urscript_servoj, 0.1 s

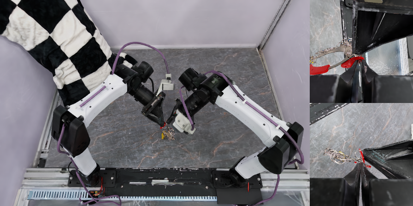R joints 42 86 86 -75 -48 -109, 162 -19 241, -38 67 -64, 49 73 47, 1. L joints -36 99 90 -71 63 31, 165 7 234, -47 -76 -45, -75 7 66, 3. Camera -164 9 963, 49 3 -87, 1 -100 -3
servoj([0.7281, 1.5075, 1.5025, -1.3135, -0.8349, -1.8999]) # right
rq_move(251) # right
servoj([-0.6343, 1.7220, 1.5642, -1.2402, 1.0969, 0.5482]) # left
rq_move(246) # left

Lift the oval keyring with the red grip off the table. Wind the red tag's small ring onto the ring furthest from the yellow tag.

rq_move(255) # right
servoj([-0.6254, 1.7283, 1.5765, -1.2569, 1.0977, 0.5645]) # left
rq_move(210) # left
